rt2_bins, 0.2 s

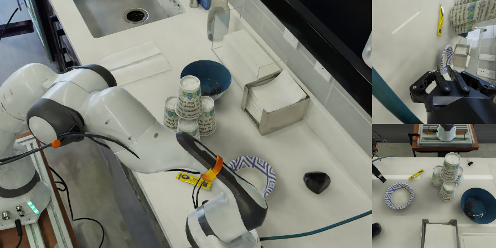R 540 -375 62, 52 63 -58, 37 44 82, 25. Camera 112 -854 1158, 29 57 -77, 90 -44 2

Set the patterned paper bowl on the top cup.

0 128 128 128 128 128 128 176
